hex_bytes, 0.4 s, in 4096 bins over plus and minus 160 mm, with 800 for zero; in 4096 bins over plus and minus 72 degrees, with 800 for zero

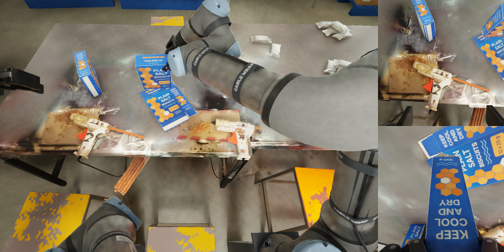R -93 526 616, -59 80 12, 8 21 -97, 51. L -380 331 293, -2 89 46, 100 0 5, 87. Camera 740, 1 86 52, 100 -1 0

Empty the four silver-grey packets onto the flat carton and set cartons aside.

7FF8047FE8038048066F0800800800800800800000
